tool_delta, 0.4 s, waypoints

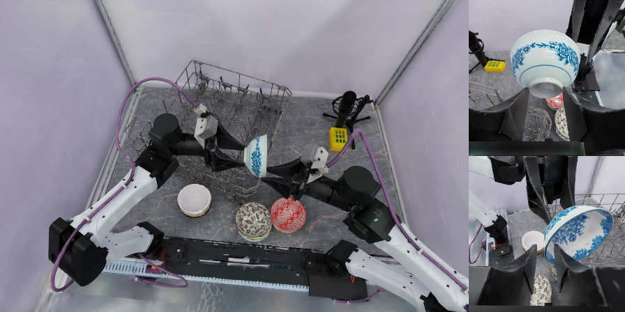R 90 586 295, -91 -2 41, 41 -1 91, 26. L 25 599 359, 100 -3 -6, -6 -3 -100, 48. Camera 940, 1 86 51, 100 -1 0

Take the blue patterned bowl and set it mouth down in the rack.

R458502446522471475501 L518493391538477494457
